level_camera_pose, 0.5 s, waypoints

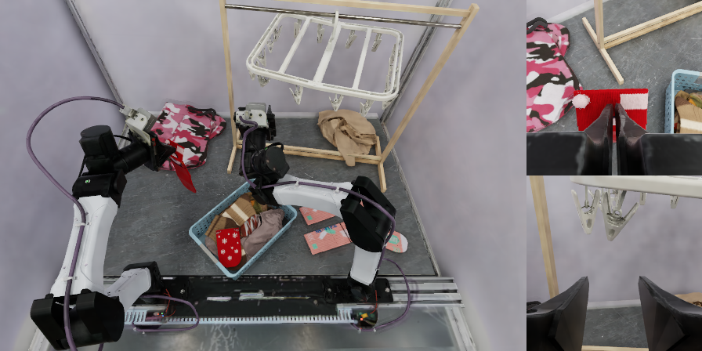R 2 504 572, 8 -37 93, 99 -7 -12, 45. L -241 589 501, 56 25 79, 82 -4 -57, 1. Camera 891, 2 82 57, 100 -2 0
R501626393508463593599493488045 L440647375556525579582496443001

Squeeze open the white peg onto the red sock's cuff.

R501621394509461592599497489046 L440640375560515578579500439001
